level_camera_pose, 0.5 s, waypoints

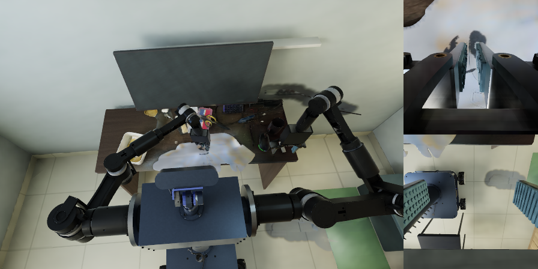R 359 947 450, -4 100 -1, 100 4 5, 84. L -5 1181 605, 13 98 14, 98 -11 -15, 10. Camera 1247, -2 87 50, 100 2 0
R590737362496600499600504505084 L499795401513598514598489485010

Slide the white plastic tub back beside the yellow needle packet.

L495778398513598514598489485042
